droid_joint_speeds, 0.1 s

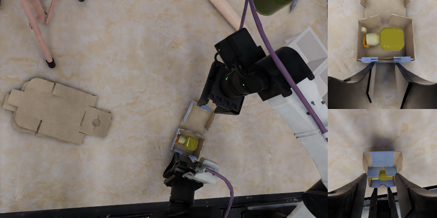R joints 30 130 120 -81 1 52, 349 -74 89, -2 -1 -100, -38 -93 2, 48. L joints -74 100 38 17 -43 -32, 203 -17 23, 80 -32 -51, -37 -93 -1, 34. Camera 302 199 703, 5 -24 -97, -1 -97 24

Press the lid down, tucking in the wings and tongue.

[0.01, -0.03, -0.16, 0.14, 0.00, 0.02, 0.47, 0.00, 0.00, 0.00, 0.00, 0.00, 0.00, 0.63]
